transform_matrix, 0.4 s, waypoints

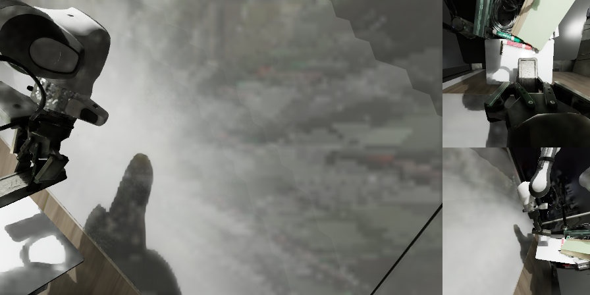R 369 29 183, -6 2 -100, -1 100 2, 50. Camera 100 -428 509, 92 36 -19, 40 -80 44
matrix: -0.998 -0.011 -0.055 0.369 -0.012 1.000 0.018 0.029 0.055 0.018 -0.998 0.183; gripper: 0.050

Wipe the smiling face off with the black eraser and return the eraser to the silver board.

matrix: -0.965 -0.009 -0.263 0.371 -0.012 1.000 0.010 0.021 0.263 0.012 -0.965 0.125; gripper: 0.008
